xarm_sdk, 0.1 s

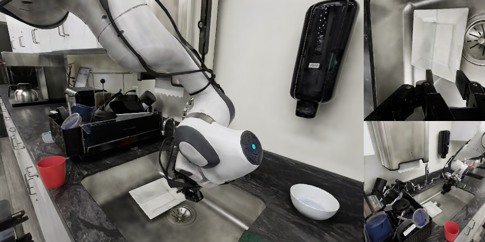R 590 -73 16, 13 72 -68, 0 -69 -73, 36. Camera 206 -458 399, 69 67 -28, 71 -71 4
arm.set_servo_cartesian([590.4, -73.0, 16.1, -133.3, -5.1, -5.6])
arm.set_gripper_position(351)

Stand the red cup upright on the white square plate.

arm.set_servo_cartesian([551.7, -54.2, 60.5, -144.5, -12.2, 3.3])
arm.set_gripper_position(348)
